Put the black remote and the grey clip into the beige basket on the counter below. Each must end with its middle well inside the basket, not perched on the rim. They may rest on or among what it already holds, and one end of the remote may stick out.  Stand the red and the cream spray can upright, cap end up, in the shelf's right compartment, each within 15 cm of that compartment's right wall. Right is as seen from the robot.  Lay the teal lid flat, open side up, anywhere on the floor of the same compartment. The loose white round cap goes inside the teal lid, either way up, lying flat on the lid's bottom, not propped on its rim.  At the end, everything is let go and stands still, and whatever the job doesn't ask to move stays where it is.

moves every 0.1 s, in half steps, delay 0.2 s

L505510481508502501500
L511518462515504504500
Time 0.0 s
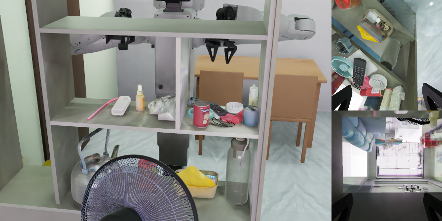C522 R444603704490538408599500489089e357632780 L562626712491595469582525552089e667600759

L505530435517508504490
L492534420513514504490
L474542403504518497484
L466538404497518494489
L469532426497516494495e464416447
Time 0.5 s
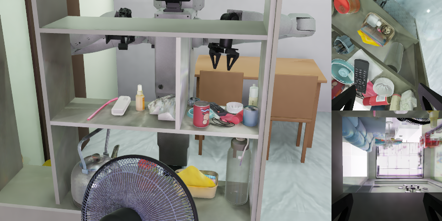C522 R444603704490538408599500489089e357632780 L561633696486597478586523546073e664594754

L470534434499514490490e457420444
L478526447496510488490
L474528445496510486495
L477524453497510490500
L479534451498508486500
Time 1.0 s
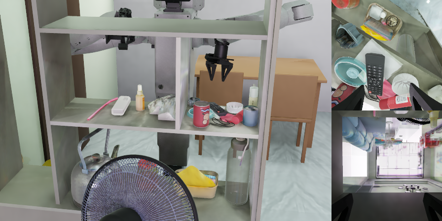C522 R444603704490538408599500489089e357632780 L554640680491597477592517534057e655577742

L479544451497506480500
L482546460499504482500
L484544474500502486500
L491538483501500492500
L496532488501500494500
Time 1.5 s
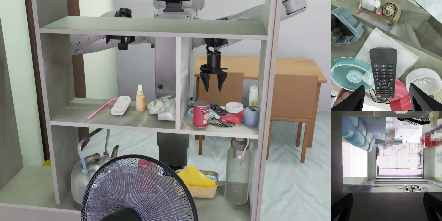C522 R444603704490538408599500489089e357632780 L550649670503597475596505529057e644568730

L497518494e482484490
L497506496e490484497
hold
L493490495
L496494499
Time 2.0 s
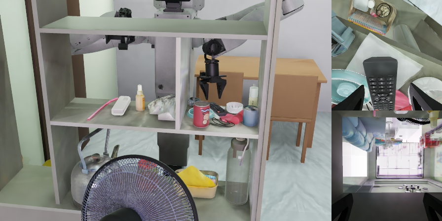C522 R444603704490538408599500489089e357632780 L551655669506597477596501529057e640566726

L496496499
L496498499
hold
hold
hold
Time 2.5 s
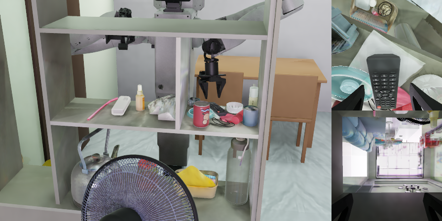C522 R444603704490538408599500489089e357632780 L550654668505597476596502529057e640565726

L499492510496500501500
L497484523490500499500
L493464523492502499500
L494450517494502499500
L496462501
L497482492500500498500
L501522490506500497500
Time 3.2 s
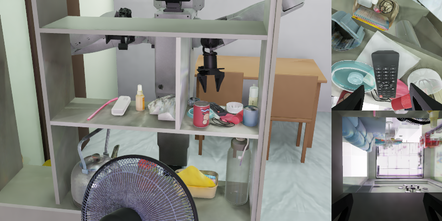C522 R444603704490538408599500489089e357632780 L549645671505595469596504529057e641564728

L506556487508500497500
L505568491508500497500
L505564493508500497500
L503550492
L505540491e480488485
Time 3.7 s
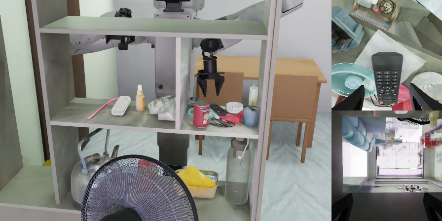C522 R444603704490538408599500489089e357632780 L549655669506596474595502530057e638564725

L505532495e478480491
L504522497
L495504497500500500472
L500502498502500498472
L502502500500500498485
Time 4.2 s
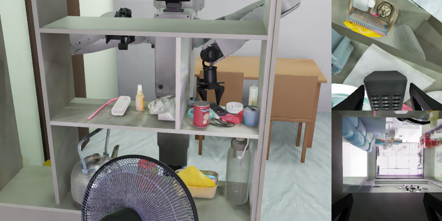C522 R444603704490538408599500489089e357632780 L549662668507597475596501529046e635563722

L500500500500500500485
L500500500500500500485
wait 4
L505486509
L513472516
L520462529496496499490
L530458538493494497490
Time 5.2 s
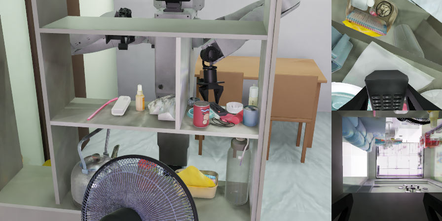C522 R444603704490538408599500489089e357632780 L550661669508597476596500530045e637563725

L541458561493490495490
L549456572491488495490
L531468548492492499490
L531474546492490499490
L530482536494490499490
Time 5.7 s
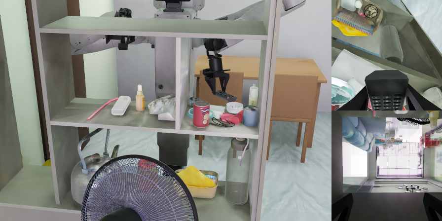C522 R444603704490538408599500489089e357632780 L560651683513595472593498537045e647564737

L544480568493488497490
L554478577488480502490
L570482589488474502490e584612605
L558496580491474509490e581640599
L555504573492472513490e577680596
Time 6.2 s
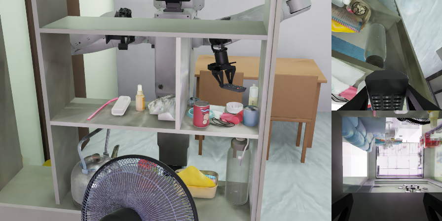C522 R444603704490538408599500489089e357632780 L570648696520593470588497548045e657572749

L545512560492474515490e564666590
L538520553492474517490e550604596
L527528549493476521490e536556592
L517536546495476523490e524510592
L514554542496474527490e517488588
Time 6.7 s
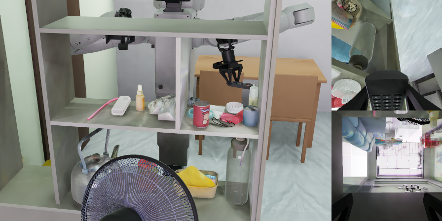C522 R444603704490538408599500489089e357632780 L578650702520594471582501557045e665586761

L512572539496470531490e515482587
L499610536497466537490e516508566
L487640536498464541490e517536544
L468662533495468537490e516594510
L452670529494474531490e512648486
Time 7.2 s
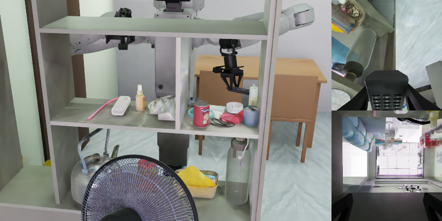C522 R444603704490538408599500489089e357632780 L578661707511596473574510567045e668591767

L431670528498482525490e502716473
L419664526499486520490e485754482
L406662506494486517490e460792490
L392678496492484517490e433818500
L382704497500478514490e402844506
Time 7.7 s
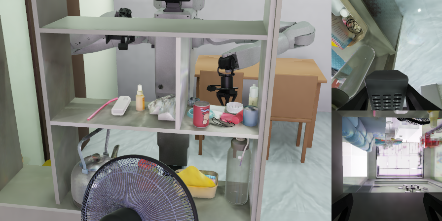C522 R444603704490538408599500489089e357632780 L571685708502595468564523573045e668614766

L363718488500474514490e372858507
L347724460499468510490e338866498
L329730436499464508490e304866486
L315730408501458506490e271860467
L300728380502452502490e240848447
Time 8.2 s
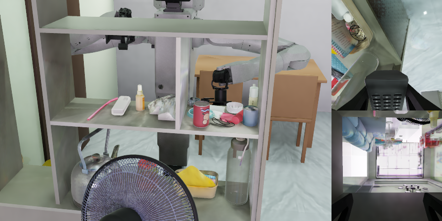C522 R444603704490538408599500489089e357632780 L564702706501595469558525578045e662642764

L290726351504446499490e210832425
L278722324506440497490e183814407
L273722305507436495490e163792392
L267720288509434493490e145768378
L271718287511434492490e142740377
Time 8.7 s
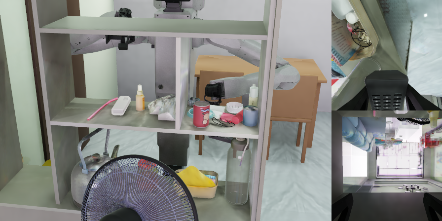C522 R444603704490538408599500489089e357632780 L556716695505595468548526584045e649666762

L275714288511436492490e144714374
L285708303513440492490e158688385
L295702318513444492490e173664392
L309688342513452492490e199640407
L327674366511458494490e226618423
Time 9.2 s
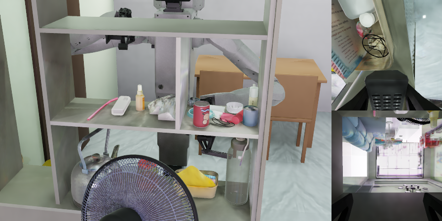C522 R444603704490538408599500489089e357632780 L547730680511595470535525590045e630686757

L345646391509466495490e264594434
L366618417509474495490e302572446
L388590440508482497490e342552458
L413562460506488497490e384534468
L438536479504492499490e426520480
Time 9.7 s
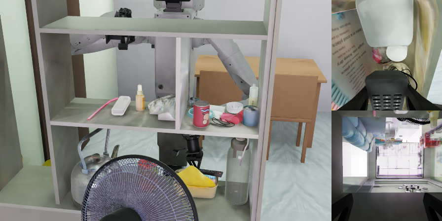C522 R444603704490538408599500489089e357632780 L533747666517595475522521595045e608697751

L467514499
L500500500500500500490
L500500500500500500490
L495494509
L506504499
